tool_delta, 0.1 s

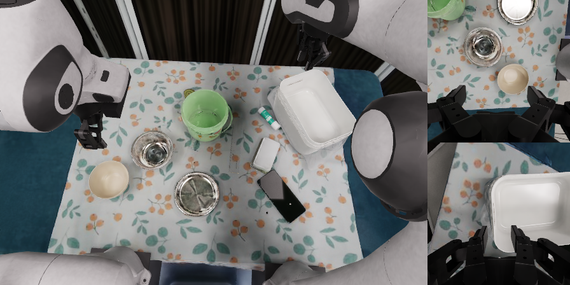R 286 632 519, 4 99 -12, 35 -13 -93, 34. L -227 550 258, -1 100 -5, -9 -5 -100, 85. Camera 838, 2 93 37, 100 -2 0

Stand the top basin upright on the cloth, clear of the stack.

R504491504497501496501
